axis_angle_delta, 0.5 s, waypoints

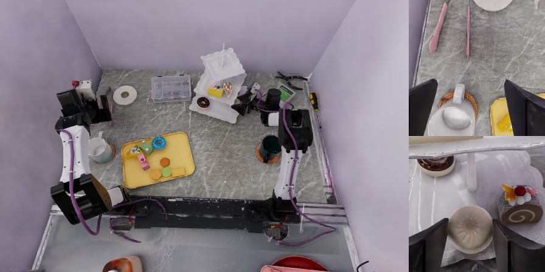R 512 -155 53, 47 87 -15, 88 -47 2, 55. L 326 423 193, 76 13 -64, 17 -99 0, 82. Camera -161 -13 972, 46 1 -89, 4 -100 1

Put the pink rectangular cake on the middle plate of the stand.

right position: 0.5 0.6 -0.6; rotation: 0.02 0.99 -0.14 1.5; gripper: 7.1
left position: 0.0 0.0 0.0; rotation: -0.48 -0.15 -0.86 0.1
